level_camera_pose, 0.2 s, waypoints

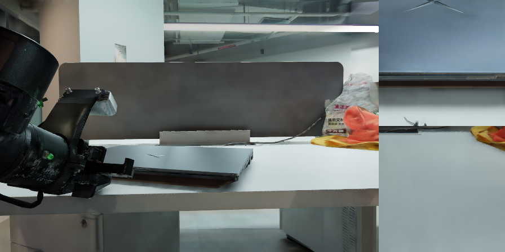R 300 -22 271, 5 21 98, 100 3 -6, 88. L -123 83 340, 28 40 87, 95 1 -31, 0. Camera 97, 0 2 100, 100 1 0
R575495318505521598600503494088 L469521335528540587595501469000

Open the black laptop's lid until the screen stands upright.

L472522341529540587595501468000
